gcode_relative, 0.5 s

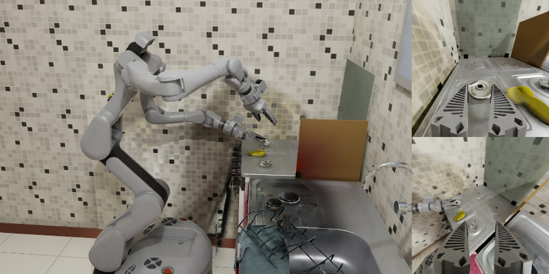R 604 -42 275, 42 54 -73, 79 -61 0, 82. L 599 327 34, 94 -13 -33, -14 -99 0, 67. Base. Camera 536 -1796 825, -12 93 -34, 99 13 0

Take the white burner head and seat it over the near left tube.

T1 G91 G1 X0.0 Y0.0 Z0.0 A0.0 B0.0 C0.0 S82.6
T2 G91 G1 X-0.7 Y0.2 Z-7.0 A0.0 B0.0 C0.0 S60.8
